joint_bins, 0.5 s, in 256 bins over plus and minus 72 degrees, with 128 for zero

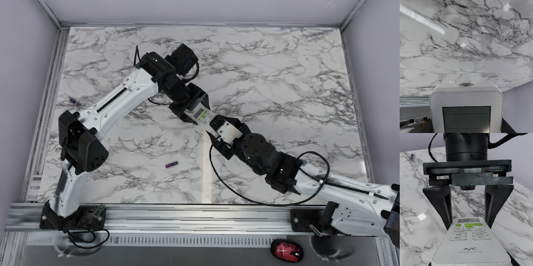R joints 59 85 41 21 14 -6, 262 -51 163, 68 63 -37, 72 -66 20, 54. L joints -40 136 129 -72 36 -88, 314 -6 122, -27 -55 -79, 72 -66 21, 55. Camera 20 -7 863, 30 0 -95, 1 -100 0

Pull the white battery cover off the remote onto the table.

130 117 126 117 131 129 135 128 128 128 127 128 128 118
